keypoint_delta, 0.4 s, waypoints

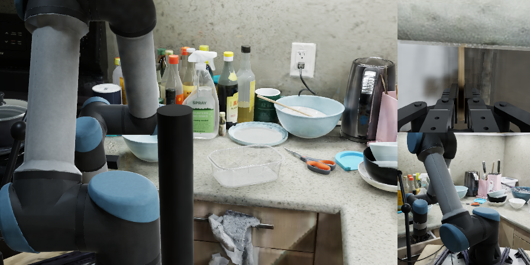R -251 717 1200, 3 97 25, 99 0 -14, 6. Camera 631, 0 37 93, 100 0 0

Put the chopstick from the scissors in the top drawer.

R499500499479501505524501498
